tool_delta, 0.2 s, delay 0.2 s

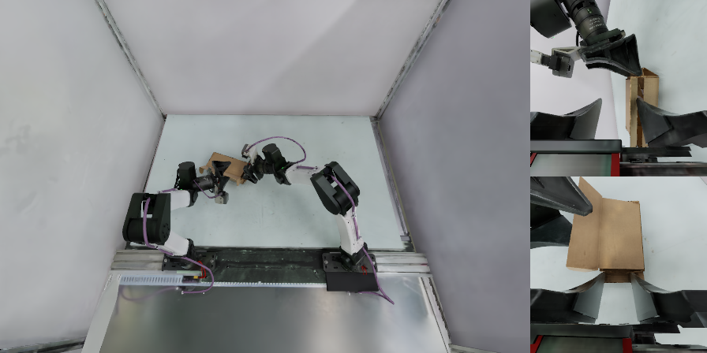R -90 917 555, -84 45 31, 35 1 94, 54. L -164 867 528, 87 27 42, -13 93 -34, 70. Camera 985, -1 87 50, 100 1 0

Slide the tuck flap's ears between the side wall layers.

R500500500500500500499 L501484500503501502501
